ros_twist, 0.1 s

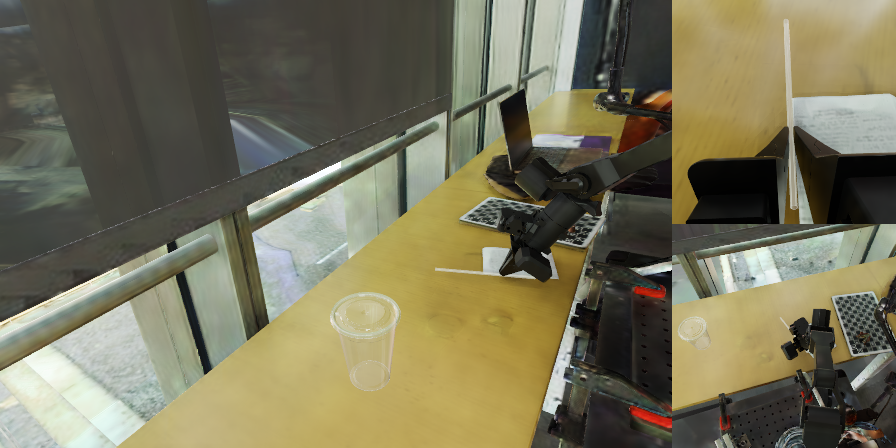R 517 -162 16, 53 15 -84, 30 -95 2, 3. Camera 353 596 473, 56 -72 -41, -81 -58 -9

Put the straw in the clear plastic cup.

twist: {linear: {x: -0.016, y: 0.019, z: 0.079}, angular: {x: 0.14, y: 0.10, z: -0.15}}
gripper: {position: 0.000}
